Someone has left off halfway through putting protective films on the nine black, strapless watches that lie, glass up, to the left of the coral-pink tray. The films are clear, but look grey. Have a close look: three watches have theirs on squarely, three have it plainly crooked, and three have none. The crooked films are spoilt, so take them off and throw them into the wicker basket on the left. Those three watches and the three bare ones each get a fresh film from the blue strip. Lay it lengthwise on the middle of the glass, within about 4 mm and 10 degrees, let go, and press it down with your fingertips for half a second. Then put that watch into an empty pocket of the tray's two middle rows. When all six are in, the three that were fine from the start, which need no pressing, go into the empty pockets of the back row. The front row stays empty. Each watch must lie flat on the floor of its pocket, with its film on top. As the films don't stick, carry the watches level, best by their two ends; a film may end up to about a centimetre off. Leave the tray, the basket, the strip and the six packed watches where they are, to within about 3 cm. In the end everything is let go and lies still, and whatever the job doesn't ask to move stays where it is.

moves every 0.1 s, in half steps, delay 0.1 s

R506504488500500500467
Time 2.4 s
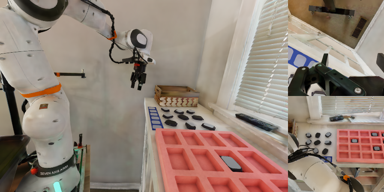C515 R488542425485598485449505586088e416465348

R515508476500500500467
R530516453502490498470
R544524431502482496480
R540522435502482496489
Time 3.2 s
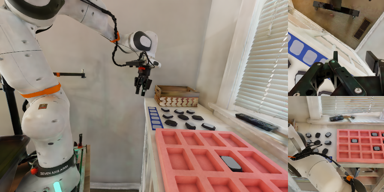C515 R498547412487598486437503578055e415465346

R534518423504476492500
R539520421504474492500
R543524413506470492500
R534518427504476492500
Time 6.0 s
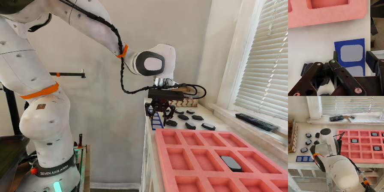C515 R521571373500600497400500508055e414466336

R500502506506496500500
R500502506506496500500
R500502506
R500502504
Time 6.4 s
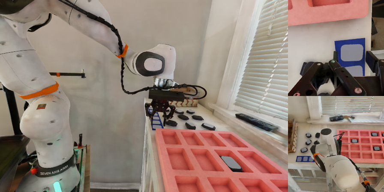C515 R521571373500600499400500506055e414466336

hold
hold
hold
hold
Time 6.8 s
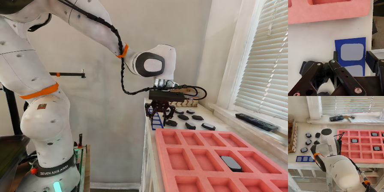C515 R521571374500600500400500506055e414466335

R502502498
R504506498500498498500
R504512498
R502516498
R500516498
R502516498
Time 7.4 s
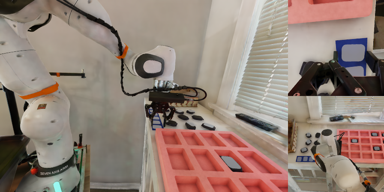C515 R521573373500600500400500505055e414466335

R502514498
R502514498
R502512498
R502512498
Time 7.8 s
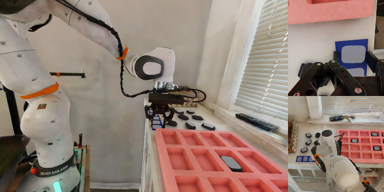C515 R521574373501600501400501505055e414466335

R502512498498500502460
R502512498498500502460
R504510498498500500460
R502510496498500502460
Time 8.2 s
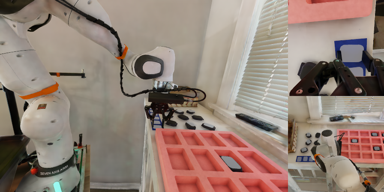C515 R521573374501600501400500505042e414466335

R502510496498500502460
R502510496498500502460
R502510496
R502510496
R502510496
R502510496
R502494496
R502478496
R504454496498506502490
R504432498498510502490
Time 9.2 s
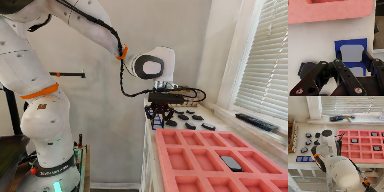C515 R521573374501600501400501505042e414466335

R518424507498518502490
R532426515498526502490
R543444525498530502490
R555464534498532504490
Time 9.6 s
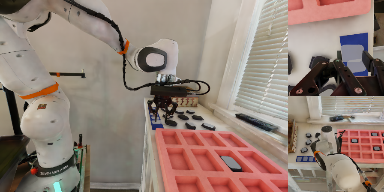C515 R526564375502600502401502513042e415466336

R559482538496530504490
R555494536494528506490
R549498532494524506490
R533494523496518506490
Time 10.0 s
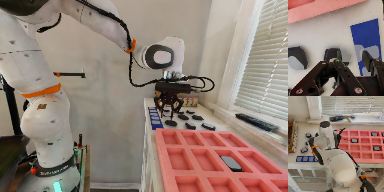C515 R533563379502600501403501525042e421465340

R527496519496518504490
R521498517498518504490
R517498517498520504490
R515498517498518502490
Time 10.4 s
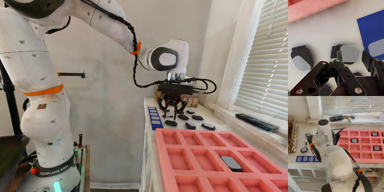C515 R537565380501600501405500532042e426466343

R514500514498520502490
R512504512498524502490
R510502512498522500490
R510502510498520500490
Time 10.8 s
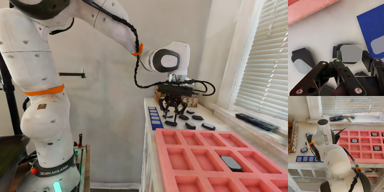C515 R538567381500600501408499540042e428466344

R508500510498516500490
R506496508498512500490
R506494508498510498490
R506492506498508498490
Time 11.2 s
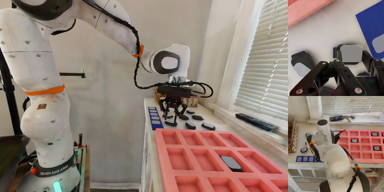C515 R538568382499600500410499544042e429466344

R506490506498506498490
R504490504498506500490
R504492504
R504492504
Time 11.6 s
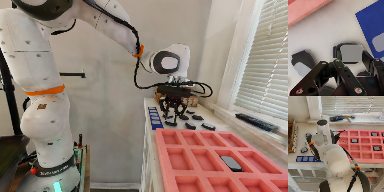C515 R538568382500600500411500545042e429466344

R504494500
R502496498
R500498496
R498500496
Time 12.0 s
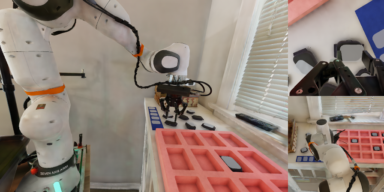C515 R539567383501600500411500546042e429466345

R496500498
R496500498
hold
hold
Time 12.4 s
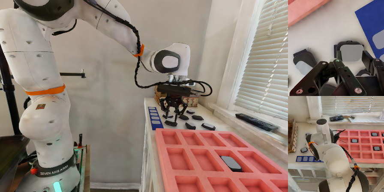C515 R539567382500600500412500547042e429466345

hold
R504500502
R510500504
R508504504
R506508504
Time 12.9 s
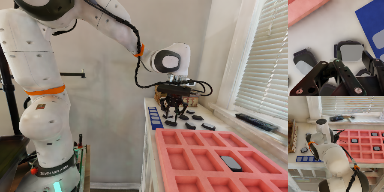C515 R539567383500600500411500547042e430466345

R504510502
R504510502
R504510502
R504508502
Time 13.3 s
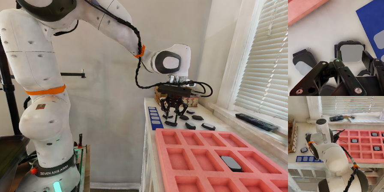C515 R539568383499600499411499546042e431466346

R504508502
R504508502
R504508502
R506510502
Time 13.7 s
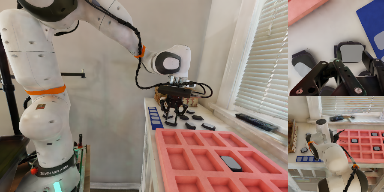C515 R539569383498600499411499546042e431466346

R506508504
R506506504
R506506504
R506504504
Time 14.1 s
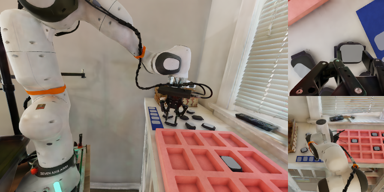C515 R539569383498600499411499546042e431466346

R506504504
R506504502
R502504502
R500504502
R496504500
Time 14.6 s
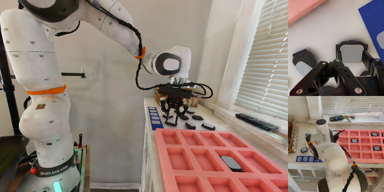C515 R540570383499600499411500546042e432466346

R496502500
R496500500
R496500500
R496500500
R496500500
R496500500
R496500500
R496500500
R496500500
R496500500
R496500500
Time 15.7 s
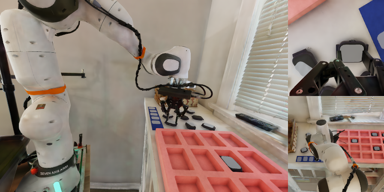C515 R540570383500600499411500546042e431466346

R496500500
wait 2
R498500500500500500517
R498500500500500500517
R498500500500500500517
R500498500500500500511
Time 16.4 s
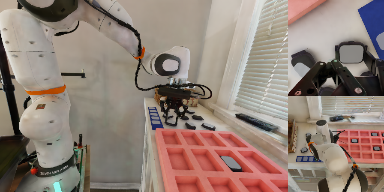C515 R539571383499600499411500546057e431466346

R504494502
R506492502
R506494502
R506494500
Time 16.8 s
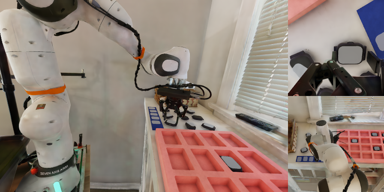C515 R539570383500600499411500546059e431466346

R506498500
R506498500
R506500500
R504500500
R504492500
R504486500
R502482500
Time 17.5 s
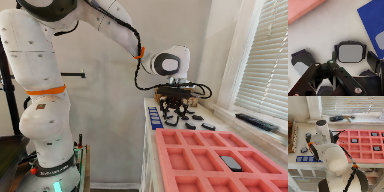C515 R540569383501600500411501546059e431466346

R498480498
R492484494
R486486490
R488490490500500504460
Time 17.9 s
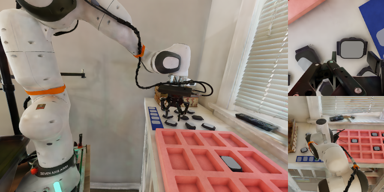C515 R541567383501600500411501546059e430466346

R490492490500500504460
R490498492500500504460
R490502494498500504460
R490506494498500504463
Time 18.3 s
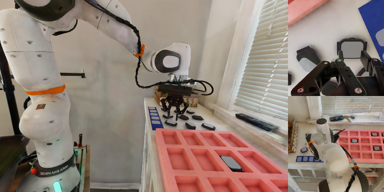C515 R541566383502600500412501547033e430466345

R490512494498500504472
R490518494498500504481
R490524494498500504490
R490526496
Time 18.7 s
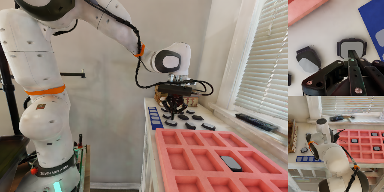C515 R541567383501600500412501547000e430466345

R494528496
R496524496
R498522498
R500518498
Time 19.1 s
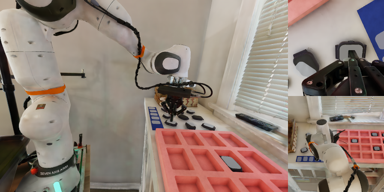C515 R540569383500600500412500547000e431466346

R500516498
R500514498
R500514498
R500514498
R500514498
R500514498
R500514498
R500514498
R500514498
R500514498
R500514498
R500514498
R500514498
R498494498
R498476498
R498476498
R498478498
R496480498500500500540
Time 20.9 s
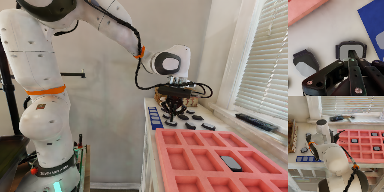C515 R540569383500600500412500547000e431466346

R494482496500500500540
R494486496500500500540
R494488496500500500540
R494492496500500502540
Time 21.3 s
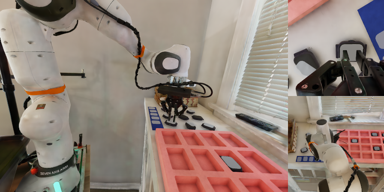C515 R540568383501600500412501547029e430466346

R494498496500500502538
R494502496500500502530
R494508496500500502521
R494512496500500502512
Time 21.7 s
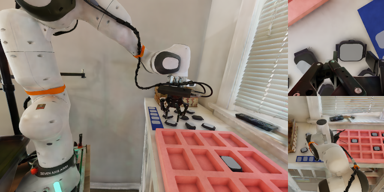C515 R540568383501600500412501547060e430466345

R494516496
R498518496
R500516498
R502514498
